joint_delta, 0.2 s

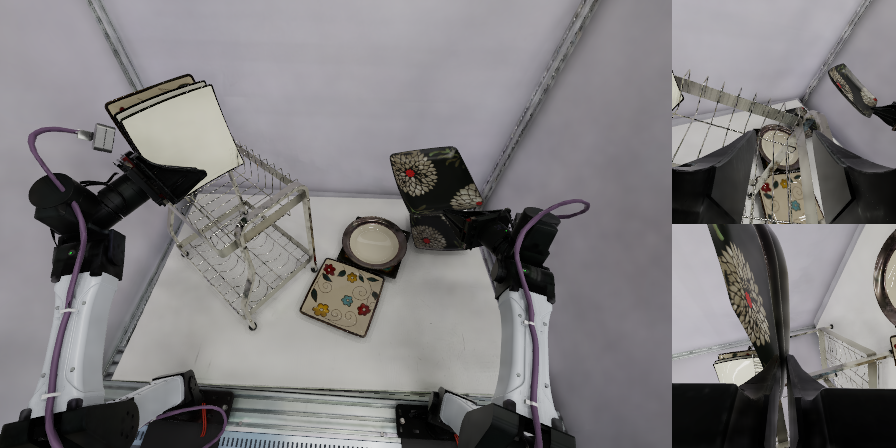R joints -19 70 72 -21 -35 79, 376 -302 360, 92 29 -27, -26 -8 -96, 5. L joints 15 66 79 5 51 -40, 334 249 490, 79 -59 16, -60 -68 43, 50. Camera -99 -57 874, 64 3 -77, 6 -100 1

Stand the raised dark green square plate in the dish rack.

R510432548366427494495 L316499575324319391500
